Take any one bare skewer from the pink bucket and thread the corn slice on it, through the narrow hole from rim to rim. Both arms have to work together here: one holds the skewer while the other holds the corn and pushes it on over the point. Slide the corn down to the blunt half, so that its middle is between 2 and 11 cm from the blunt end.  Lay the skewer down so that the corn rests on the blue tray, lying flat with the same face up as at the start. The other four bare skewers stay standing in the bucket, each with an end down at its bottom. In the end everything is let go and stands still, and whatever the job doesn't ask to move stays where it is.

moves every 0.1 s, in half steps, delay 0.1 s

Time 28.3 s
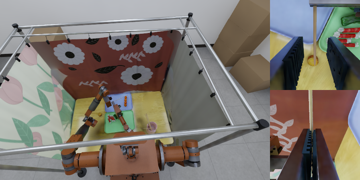C556 R437789407450498587499600501001e535798295 L426789400499600499550500413025e391765351

L467502482
L461504478
L440506466500500500515
L423510455500500500515
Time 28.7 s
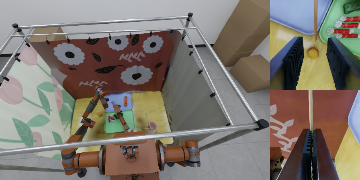C556 R437789407450498587499600501001e535798295 L418789395499600499550500414030e385768348

L423530457500500500517
L428548461500500500511
L453574477500500500510
L478592493500500500507
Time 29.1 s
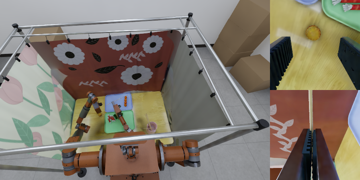C556 R437789407450498587499600501001e536798296 L402797387499600500550500414052e374775339

Re507502510 L490588495498500502507
Re507502510 L494576498498500502505
L496540498
L498510498
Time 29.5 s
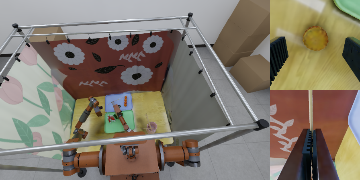C556 R436789407450498587499600501001e536799297 L401814387499600500550500414061e369782330

hold
hold
hold
hold
